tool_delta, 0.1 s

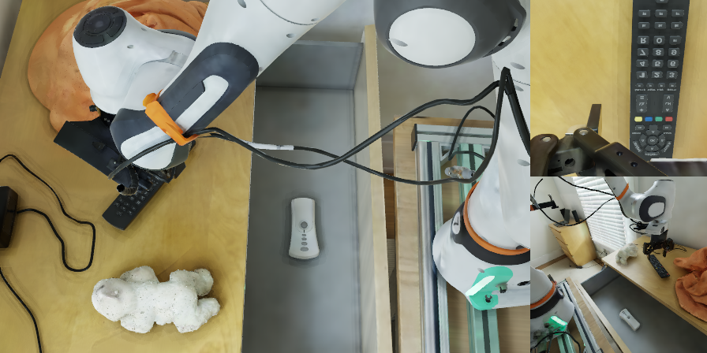R -193 960 541, 2 100 -1, -83 2 56, 86. Camera 1033, 0 88 48, 100 0 0

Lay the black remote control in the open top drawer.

R505506527498500500501
